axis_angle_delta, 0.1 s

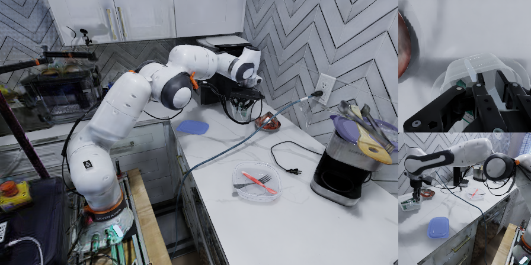R 733 221 55, 1 13 -99, -74 67 8, 21. Camera 109 -551 589, 35 74 -57, 90 -44 -2

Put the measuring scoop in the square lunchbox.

position: 1.2 0.2 -1.2; rotation: -0.57 -0.61 0.55 1.9; gripper: 2.1
